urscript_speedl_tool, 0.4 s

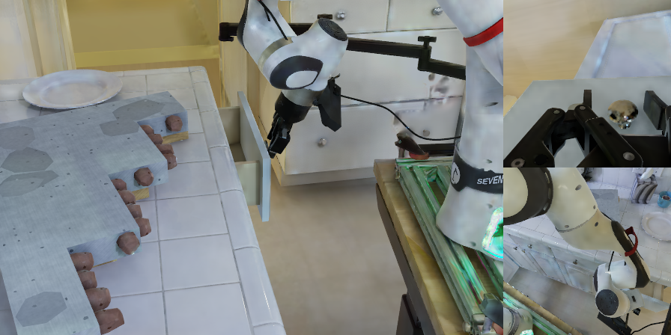R 46 699 1277, -32 90 28, -9 26 -96, 57. Camera 569, 0 51 86, 100 0 0

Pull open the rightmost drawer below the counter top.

speedl(in_tool([-0.015, 0.017, -0.165, -0.10, 0.07, 0.00]), a=5)
rq_move(88)
